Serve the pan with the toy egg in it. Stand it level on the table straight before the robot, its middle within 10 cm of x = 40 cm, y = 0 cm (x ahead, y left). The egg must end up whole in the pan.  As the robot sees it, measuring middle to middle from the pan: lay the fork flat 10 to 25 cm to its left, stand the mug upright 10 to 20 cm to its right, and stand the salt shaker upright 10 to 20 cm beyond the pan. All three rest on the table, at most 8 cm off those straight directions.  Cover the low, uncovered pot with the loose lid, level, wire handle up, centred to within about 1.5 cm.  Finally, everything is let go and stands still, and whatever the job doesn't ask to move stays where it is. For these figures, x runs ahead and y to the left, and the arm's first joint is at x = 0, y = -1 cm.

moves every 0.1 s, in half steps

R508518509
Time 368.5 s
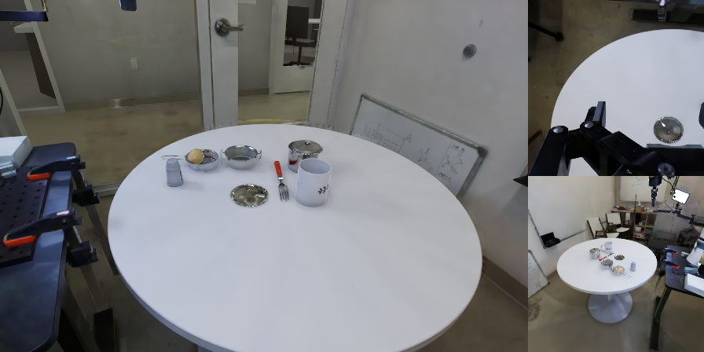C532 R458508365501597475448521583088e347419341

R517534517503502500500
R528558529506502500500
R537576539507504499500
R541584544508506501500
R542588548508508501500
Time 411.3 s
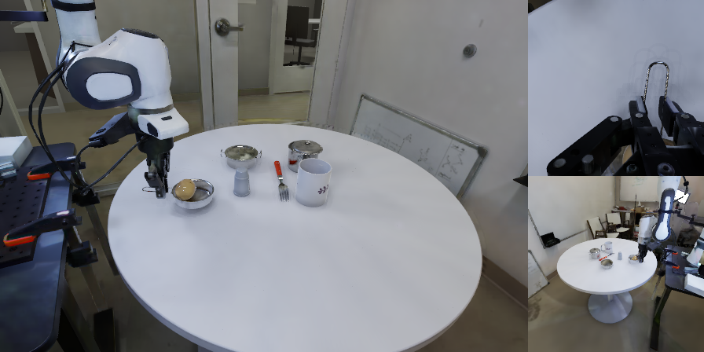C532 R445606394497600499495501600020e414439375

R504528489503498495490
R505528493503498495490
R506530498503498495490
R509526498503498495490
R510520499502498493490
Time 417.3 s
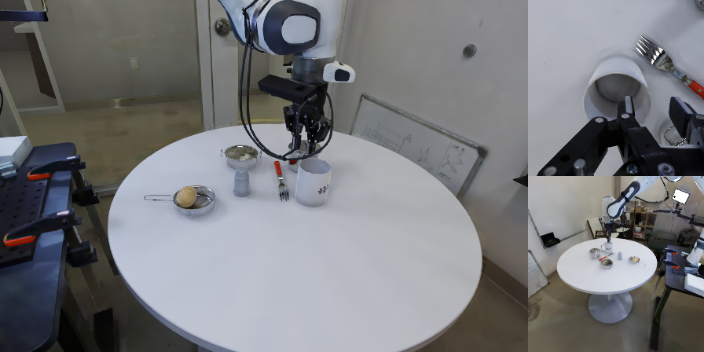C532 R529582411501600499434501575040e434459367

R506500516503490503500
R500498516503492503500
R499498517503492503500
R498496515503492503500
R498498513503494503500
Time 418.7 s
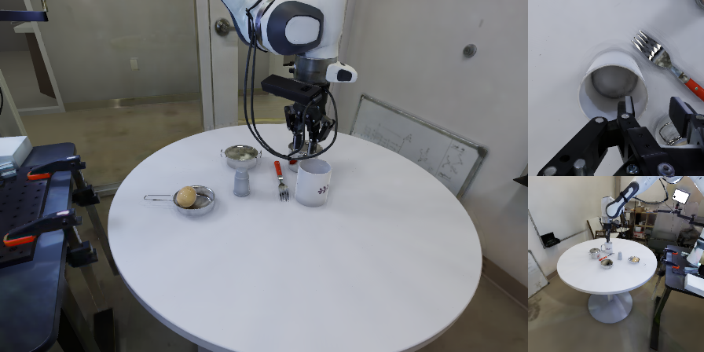C532 R530583413499600500431500572040e435461368

R503538503
R505544503
R510540505
R511538504
R514534504
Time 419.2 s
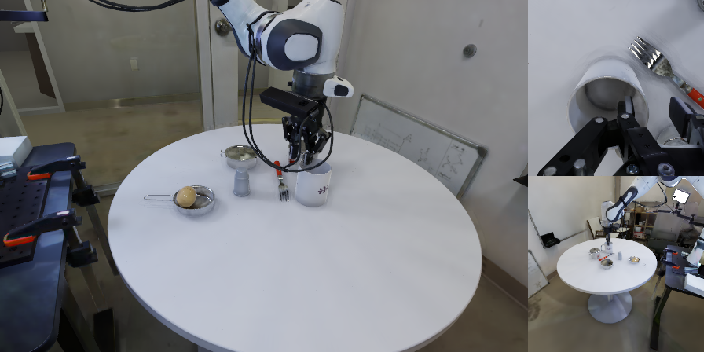C532 R528590413497600500431498573040e437465368

R514528504
R515524502500500494500
R515522502500500494500
R515522502500500494500
R514522501499500493500
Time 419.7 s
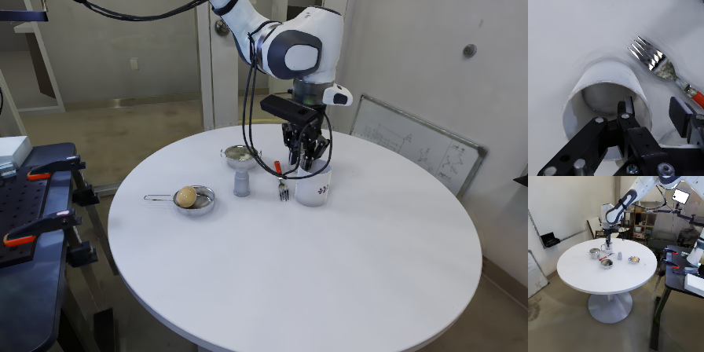C532 R528594413496600500432497573040e438468368

R514518501499498493500
R514512501499498493500
R514506501499498493500
R514504501501500492500
R514502501499500493500
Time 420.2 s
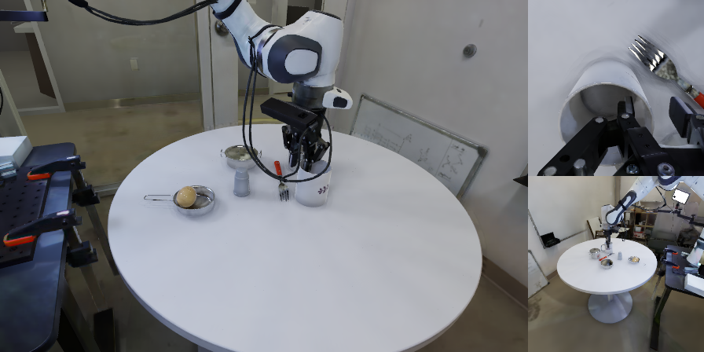C532 R529596414496600501431497573040e439469368

R513502499499500493500
R509504498498500494500
R506504498
hold
hold
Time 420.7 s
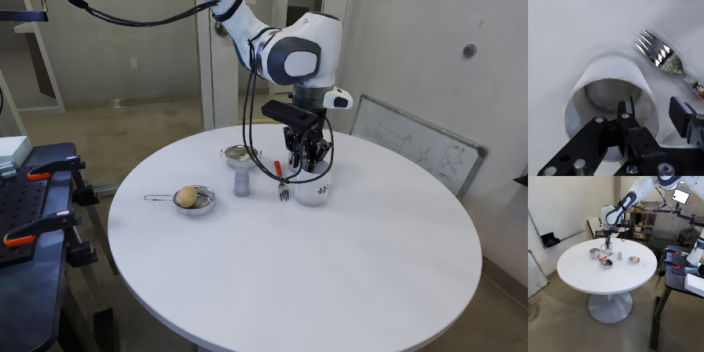C532 R530596414499600500431499572040e438470369

hold
hold
hold
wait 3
R497498500500500500460
R497498500500500500460
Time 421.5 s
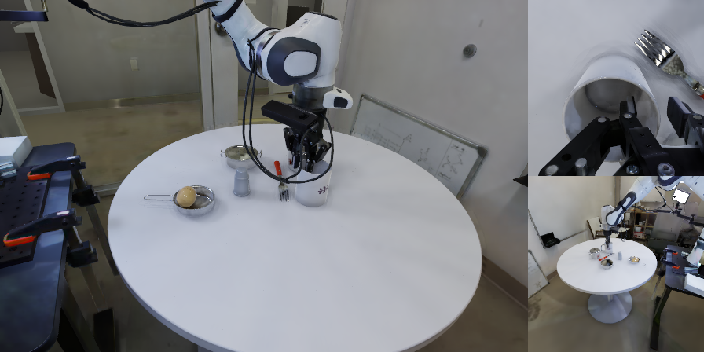C532 R530596414499600500431499572031e438470369

R497498500500500500464
R497496500500500500474
R497496500500500500483
R497496500500500500493
R497496500500500500495
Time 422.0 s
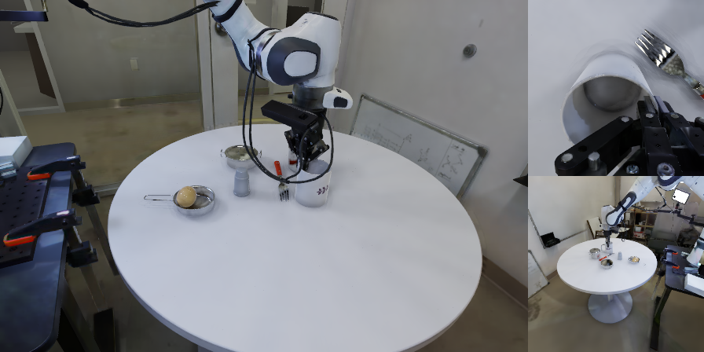C532 R530596414499600500431500573005e438469369

R497496500500500500495
R497484500500500500495
R497474500
R489452494
R484432488
R472416477
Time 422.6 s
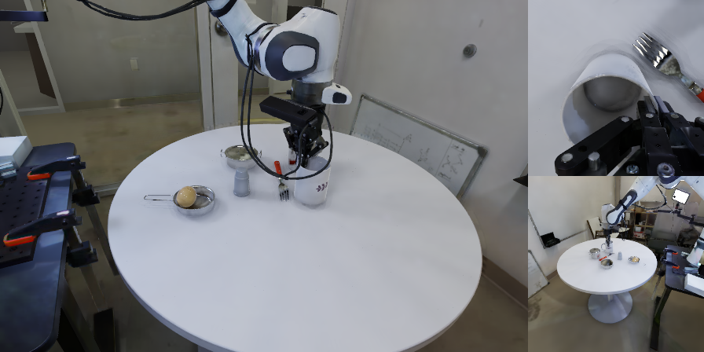C532 R529593413500600499431500572005e437466369

R461408468
R465428472
R471450482
R481470493
R489484502
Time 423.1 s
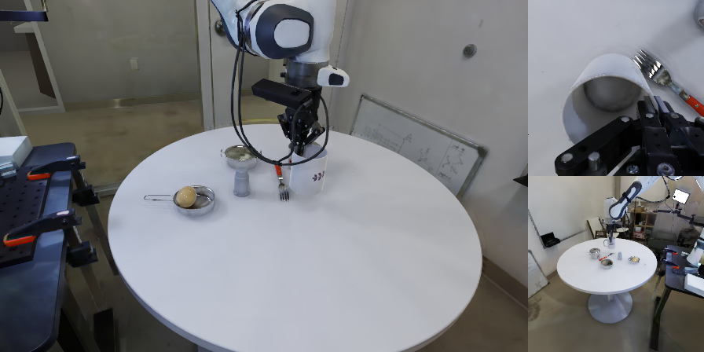C532 R525584409500600498431501572005e433457366

R497488505
R502488506
R504486505
R503488503
R501492502
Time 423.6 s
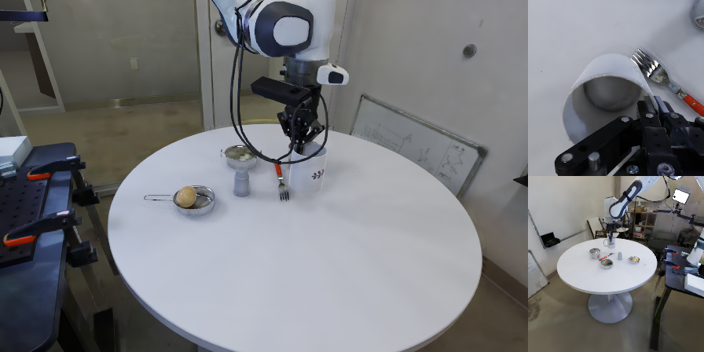C532 R525583409500600499431500573005e433456366

hold
hold
R497502503
hold
hold
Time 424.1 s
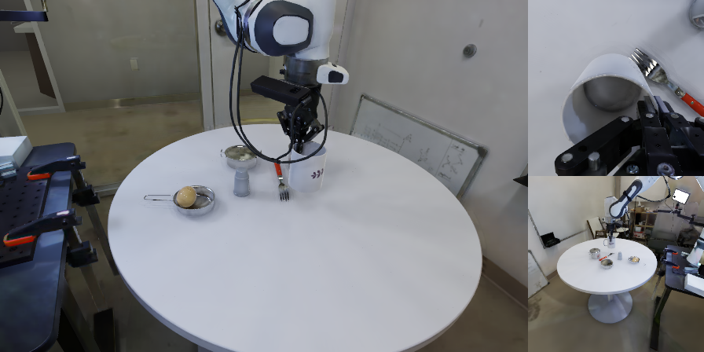C532 R524582409499600500432500573005e432455365

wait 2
R487498488
R472496477
R450496458
R434496446
R429496443
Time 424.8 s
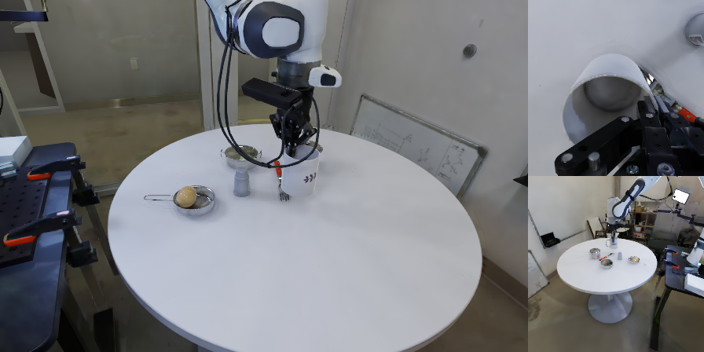C532 R519583405499600500431499573005e430451363

R423496439
R419494438
R418494439
R416496438
R416496438
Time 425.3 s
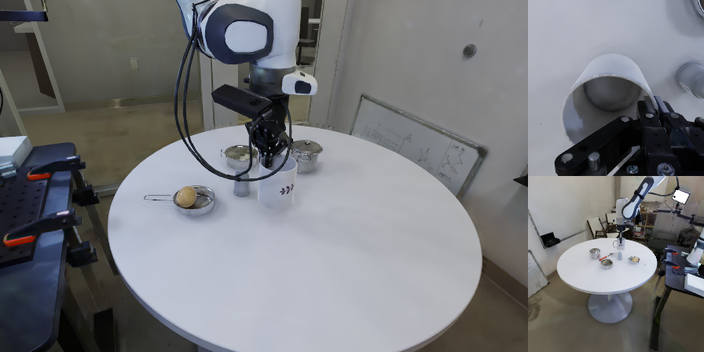C532 R505584394498600500431499573005e424443359

R419496438
R419498438
R422498438
R425500438
R425500438
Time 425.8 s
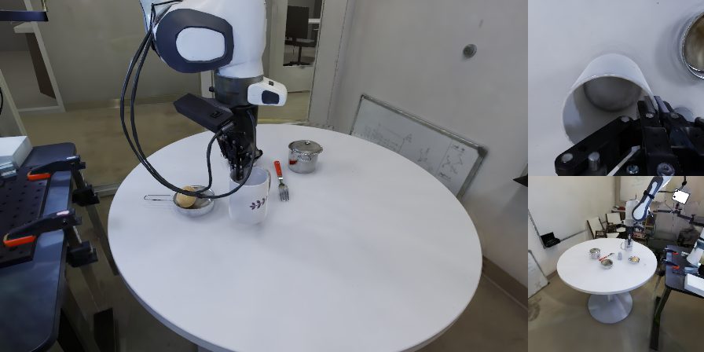C532 R489586383498600500432498573005e417436354

R426502437500496497495
R429502440
R431506438
R437508443
R445508449
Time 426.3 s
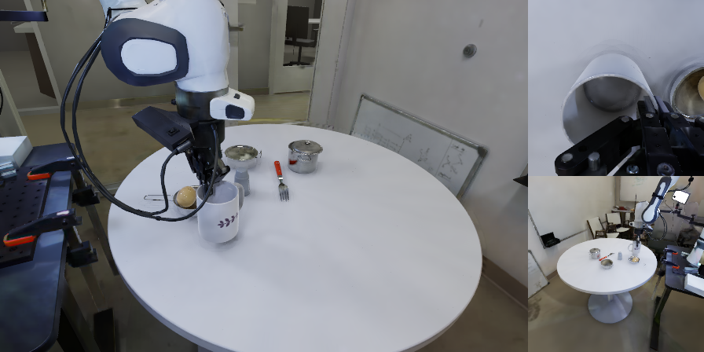C532 R475590372497600501431497573005e413432351

R464502465499498496495
R476506473498496494495
R486508478498496494495
R490512479498496494495
R493512482499496496495
